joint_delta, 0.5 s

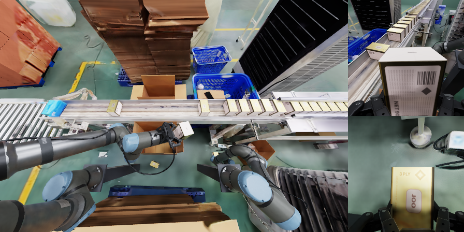R joints -134 -227 -65 24 106 -46, 137 -686 -758, 23 17 -96, 5 -99 -16, 67. L joints -137 -108 -126 16 73 14, 267 -131 179, 28 -77 -57, -94 -34 0, 78. Camera 118 -94 779, 40 1 -92, 0 -100 -1

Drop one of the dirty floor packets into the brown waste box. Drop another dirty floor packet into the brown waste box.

R453580448571483548460 L500500500500500500460
